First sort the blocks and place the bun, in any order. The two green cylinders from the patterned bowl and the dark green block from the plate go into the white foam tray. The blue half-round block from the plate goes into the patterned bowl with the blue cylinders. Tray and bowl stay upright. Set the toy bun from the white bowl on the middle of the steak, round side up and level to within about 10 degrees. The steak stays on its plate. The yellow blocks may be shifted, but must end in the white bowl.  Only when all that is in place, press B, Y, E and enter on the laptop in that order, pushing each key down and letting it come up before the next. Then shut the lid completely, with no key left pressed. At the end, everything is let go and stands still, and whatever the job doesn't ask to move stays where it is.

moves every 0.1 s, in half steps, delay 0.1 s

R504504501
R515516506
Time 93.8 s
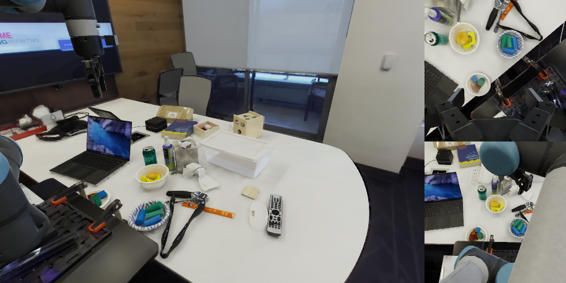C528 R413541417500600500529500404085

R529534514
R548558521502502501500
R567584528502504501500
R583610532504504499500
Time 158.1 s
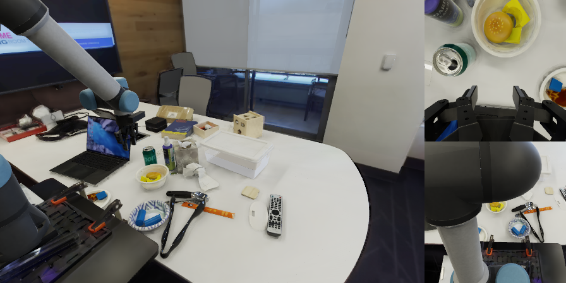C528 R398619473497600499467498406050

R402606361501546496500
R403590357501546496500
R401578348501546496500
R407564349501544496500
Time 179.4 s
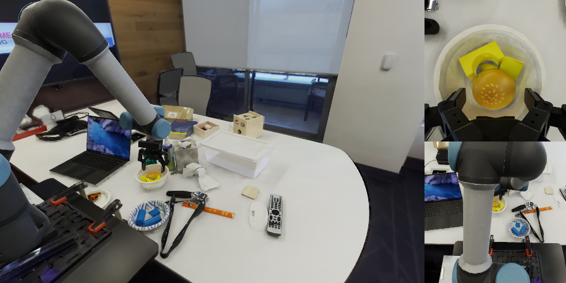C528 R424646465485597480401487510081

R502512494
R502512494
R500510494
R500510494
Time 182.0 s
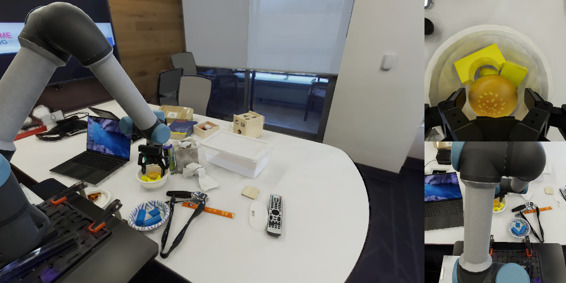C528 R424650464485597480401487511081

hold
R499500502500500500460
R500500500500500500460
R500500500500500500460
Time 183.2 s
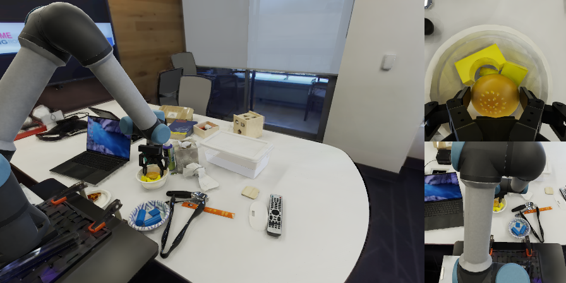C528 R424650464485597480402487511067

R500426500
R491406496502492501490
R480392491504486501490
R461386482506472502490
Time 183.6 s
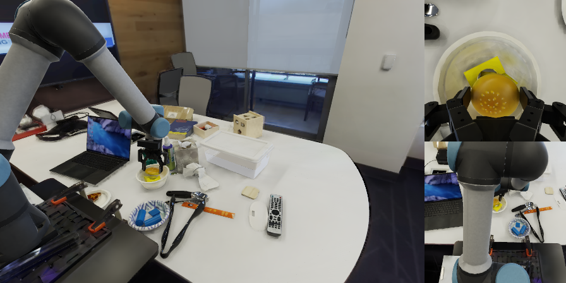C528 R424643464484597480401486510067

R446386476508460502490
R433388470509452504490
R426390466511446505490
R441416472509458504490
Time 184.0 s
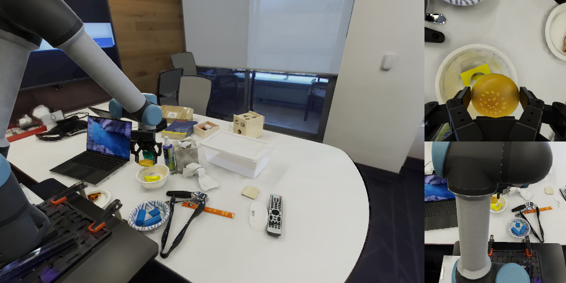C528 R418630461486597481401485496067

R460442479506470502490
R476466488504482501490
R487482493502492501490
R493490496
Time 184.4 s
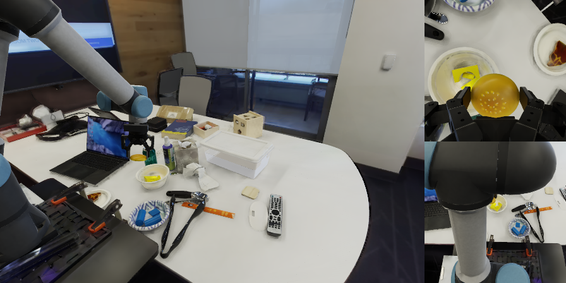C528 R413622458487597482403484481067

R494494498
R496496499
hold
hold
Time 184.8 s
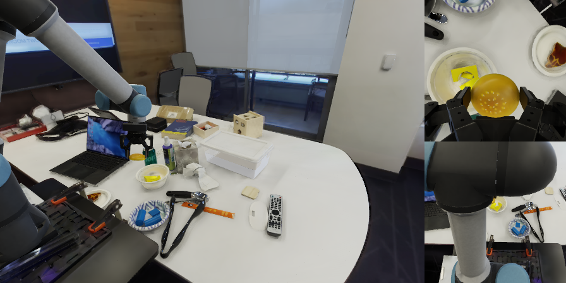C528 R412621458488598482403484480067

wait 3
R498502499500498500490
R492508500502490501490
R482516497503480503490
R469524494507468504490
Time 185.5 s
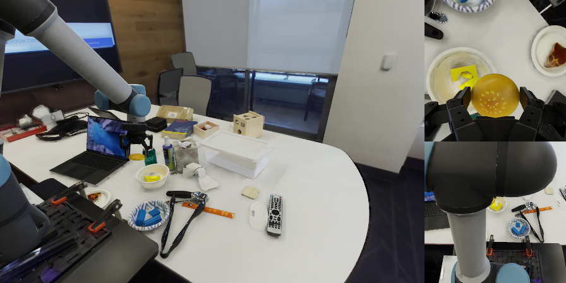C528 R412621458488598482404484479067

R455534490509456506490
R441544487513442507490
R428550481514432510490
R417556476516420510490
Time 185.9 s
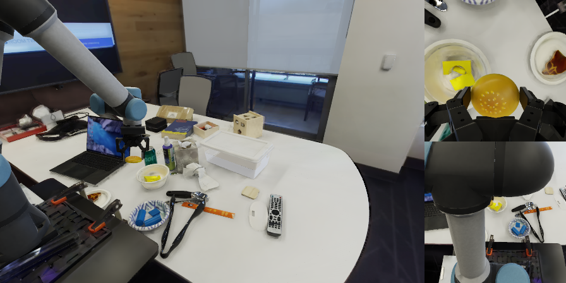C528 R407624457488598484409483462067

R409558470518412511490
R402560464518406511490
R397558458520400511490
R394556454520398511490
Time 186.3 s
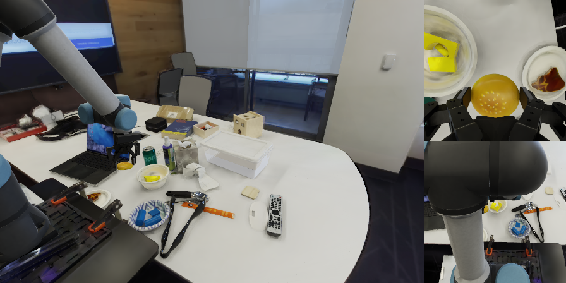C528 R396631454489599487429483432067

R393552449520396511490
R395546443520396509490
R397540442518398509490
R404536440518400509490
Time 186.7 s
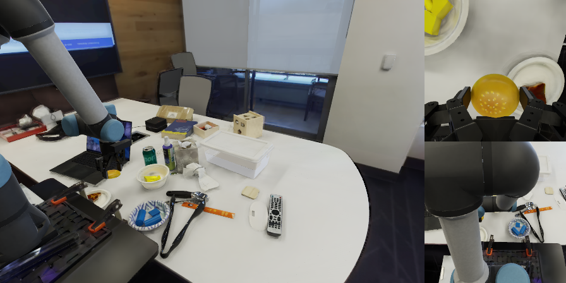C528 R384637448490599491465488407067

R410530441517406507490
R418524443517414507490
R427520448515424506490
R439514455514434504490
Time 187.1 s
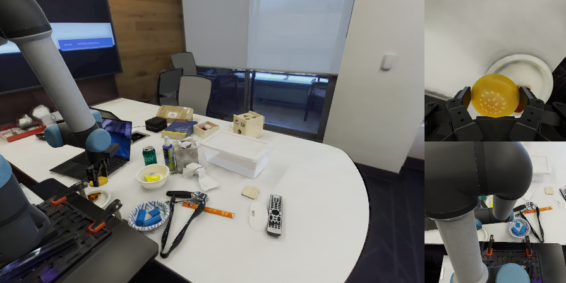C528 R373640441490599494504495400067

R452512463510448503490
R466508472508462502490
R478506482504476501490
R487504488502486501490
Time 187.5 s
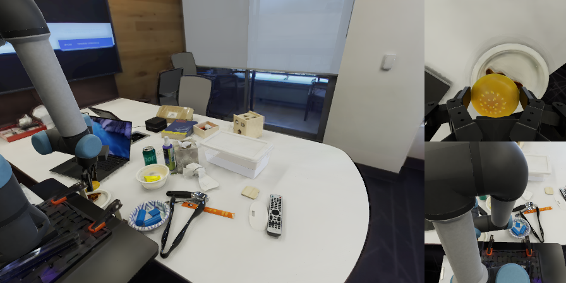C528 R367642436489599496527499404067

R493504494500492500490
R497502497
hold
hold
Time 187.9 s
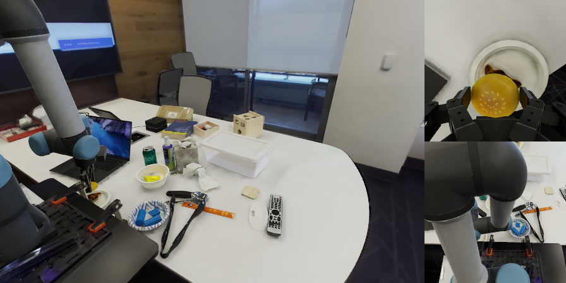C528 R365642436489599497531500405067

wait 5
R499508498
R497516495
R496522493
R496524491
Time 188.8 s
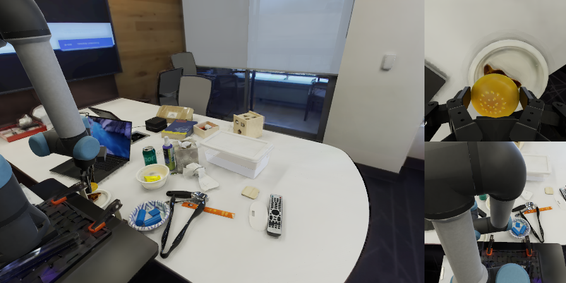C528 R365643435489599496532500405067

R496524491
R496522491
R498520493
R498520493
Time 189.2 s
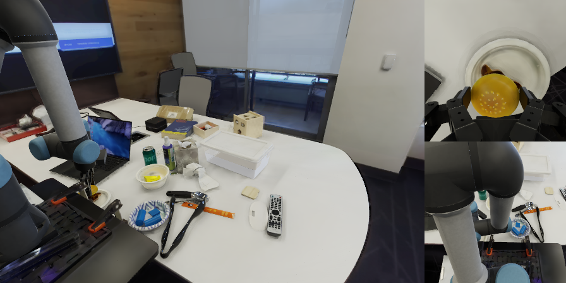C528 R365646434489599496532500405067

R497518495
R497516495
R499514496
R499512498
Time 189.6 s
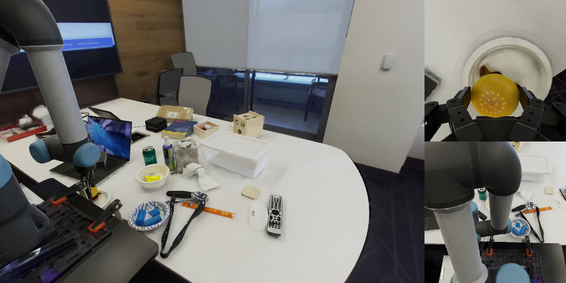C528 R364648434489599496532500405067

R499512498
R499510498
R500510500
R500508500
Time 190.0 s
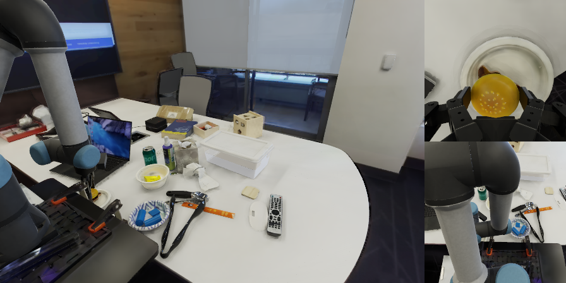C528 R364650433489599496532500405067

R500508500
R500508500
R500508500
R499508502
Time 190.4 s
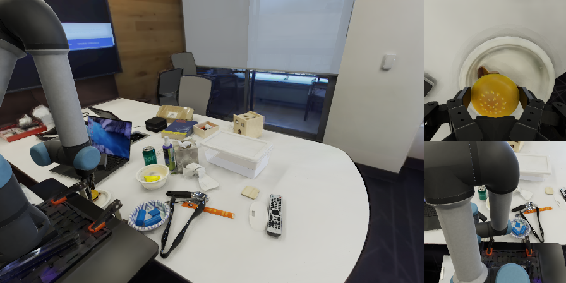C528 R364651433489599496532500405067

R501508502
R501508502
R501508502
R500508500
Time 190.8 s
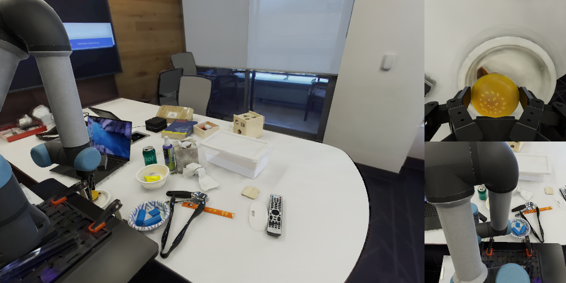C528 R364652433489599496532500405067

R500506500
R500504500
hold
hold
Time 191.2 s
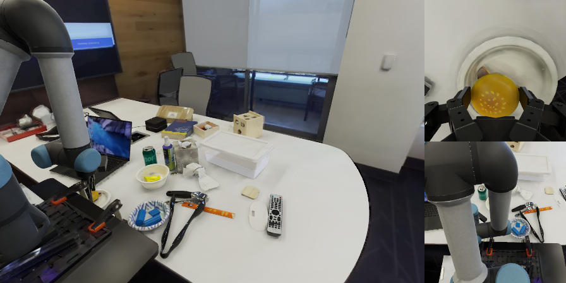C528 R364653433489599496532500405067

hold
hold
hold
R500500500500500500515
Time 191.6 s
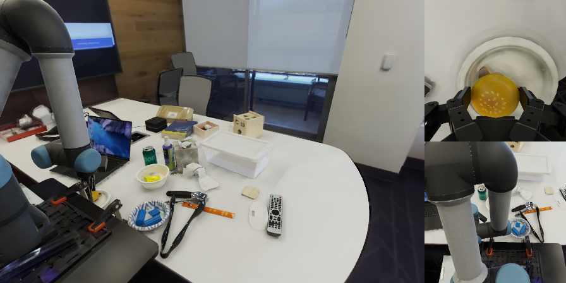C528 R364653433489599496532500405067

R500500500500500500515
R500500500500500500515
R500500500500500500515
R500500500500500500514
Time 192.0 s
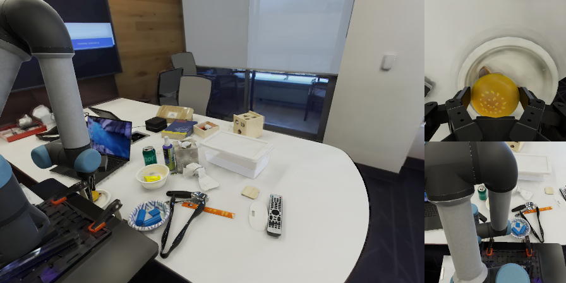C528 R364653433490599496532500405075

hold
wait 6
R500486500
R500474500
R499456502
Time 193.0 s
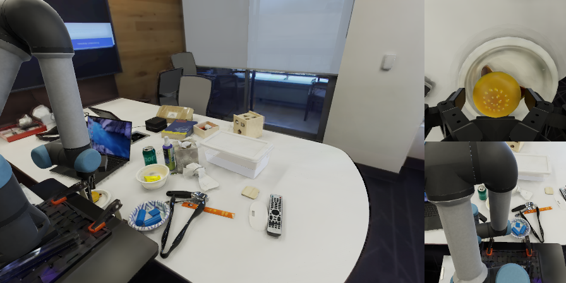C528 R364652433490599496532500405082

R498442506
R493432517501492496500
R489426526504484493500
R481428541506474485500
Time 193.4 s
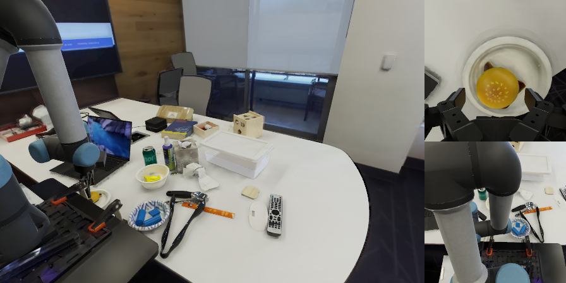C528 R364646434490599496532500405082

R476430552507466481500
R480448544507472483500
R485464533505480489500
R492478521502488492500
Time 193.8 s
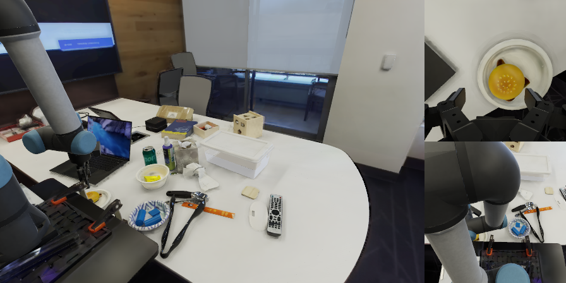C528 R362639439496600498543499410082

R497488512501494496500
R498494508
R498496506
R499496504
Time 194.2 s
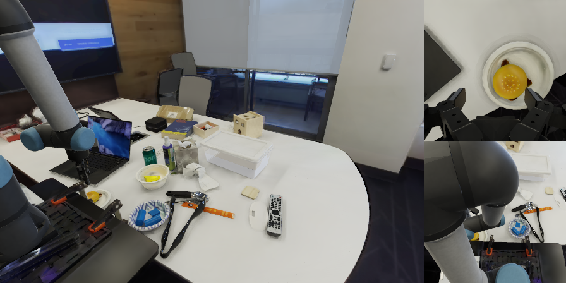C528 R361637440499600498546499411082

hold
hold
hold
hold
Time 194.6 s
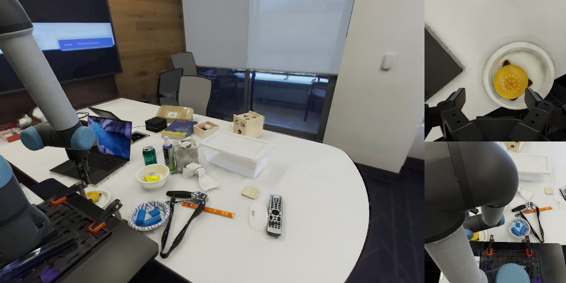C528 R361637441499600498546499411082

hold
R501502511501498498500
R501506542502488494500
R497510588504474486500
R487516643506458477500
R467518694508444469500
R440520735510432461500
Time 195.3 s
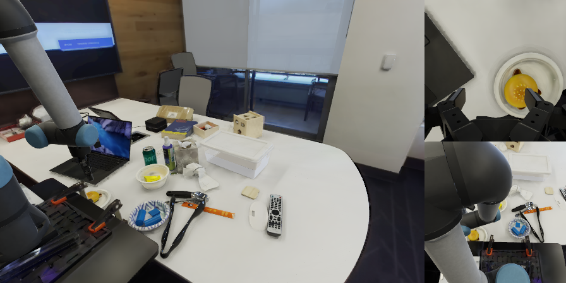C528 R361637450504600500554498416082

R409520757511426457500
R418516702509442467500
R394514699511442468500
R374512688511442468500
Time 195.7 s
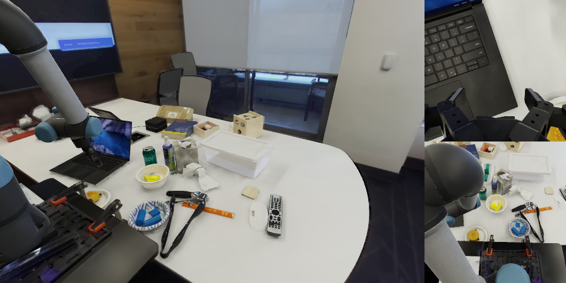C528 R353639479519598508574491434082

R358510680511442468500
R357508659510448470500
R380506619509460475500
R416506577507474483500
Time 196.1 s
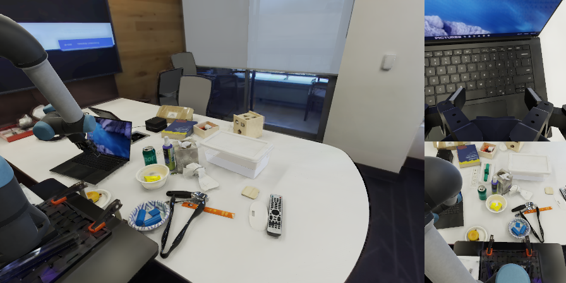C528 R338640501528594518586483452082

R449506543503484490500
R474506520502492494500
R488506507
R495506503
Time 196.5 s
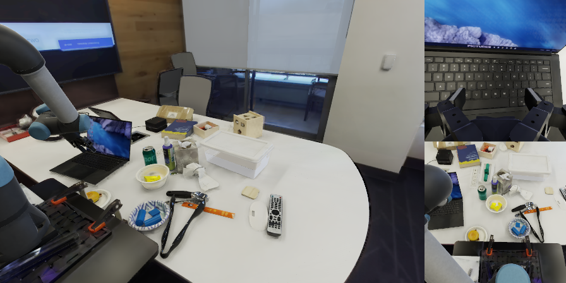C528 R330639508532592523589480459082

R498508499
R499506498
R501506498
hold
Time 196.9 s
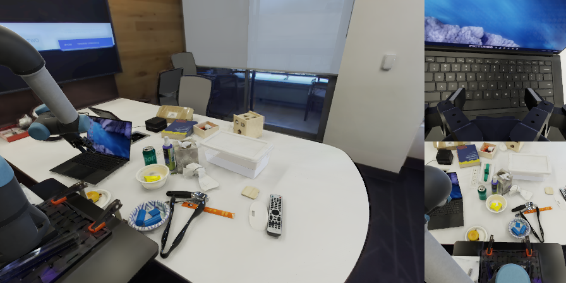C528 R330640508532592523589479459082

hold
hold
hold
hold
R500508500500500500460
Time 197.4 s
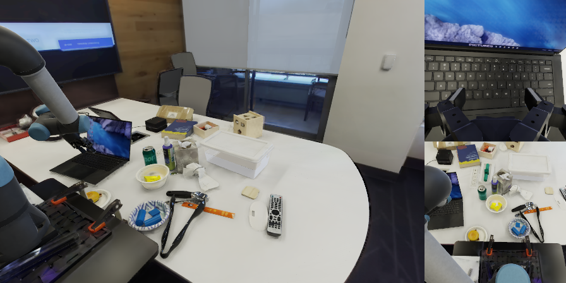C528 R330640508532592523589479460082

R498516499500500500460
R498524499500498500460
R496530499
R496530499500498500460
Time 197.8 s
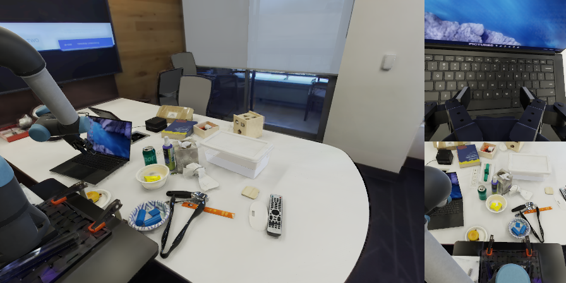C528 R330642508532592523589479460062

R496528499500498500460
R496526499500498500460
R496522499499500502460
R496520499499500502468
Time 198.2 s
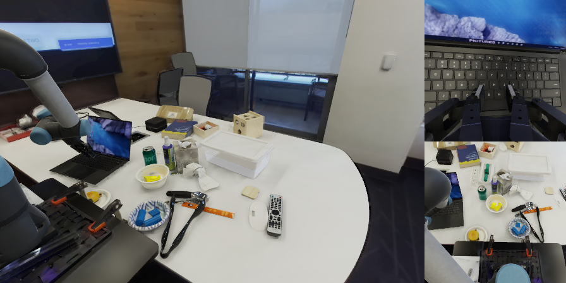C528 R329645508532592523589479460025

R496518499500500500482
R498516501
R498516501
R498514501
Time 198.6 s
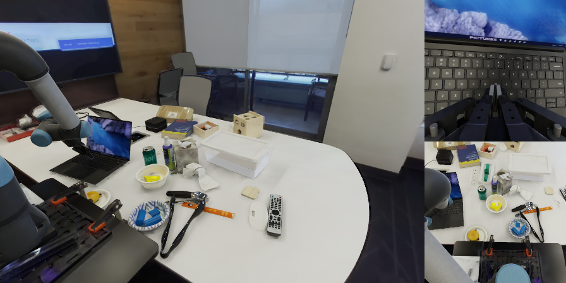C528 R329648508532592523589479460001

R498514499
R498512499
R498510499
R498510499
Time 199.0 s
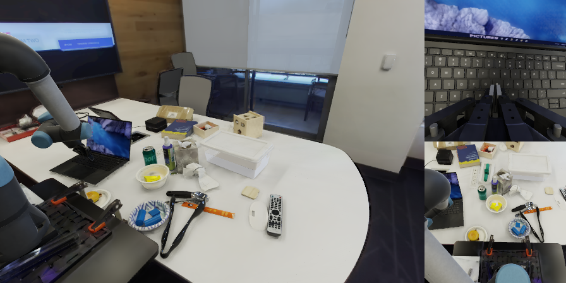C528 R329649508532592523589479461001

R498508501
R498508501
R498508501
R498508499
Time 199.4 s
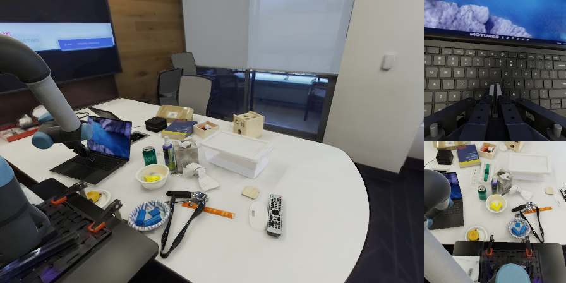C528 R329651508532592523589479461001

R498508499
R498508499
R498508499
R498508501
